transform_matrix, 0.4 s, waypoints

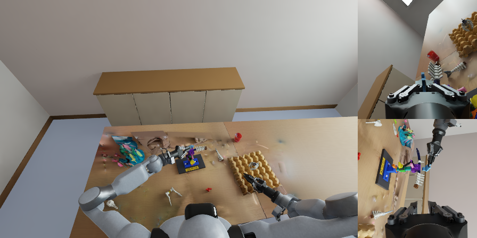R 344 -337 293, 75 63 -20, 16 11 98, 23. L 567 -29 274, 53 -78 -32, -68 -17 -71, 6. Camera -54 53 1290, 66 -1 -75, -4 -100 -2
right matrix: -0.638 0.165 0.752 0.344 0.770 0.111 0.629 -0.337 0.020 0.980 -0.197 0.293; gripper: 0.023
left matrix: -0.501 -0.683 0.532 0.567 -0.597 -0.172 -0.784 -0.029 0.627 -0.710 -0.321 0.274; gripper: 0.006

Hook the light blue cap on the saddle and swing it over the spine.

right matrix: -0.638 0.164 0.752 0.344 0.770 0.111 0.629 -0.337 0.019 0.980 -0.197 0.293; gripper: 0.024
left matrix: -0.502 -0.682 0.532 0.567 -0.600 -0.168 -0.782 -0.029 0.623 -0.712 -0.325 0.269; gripper: 0.000
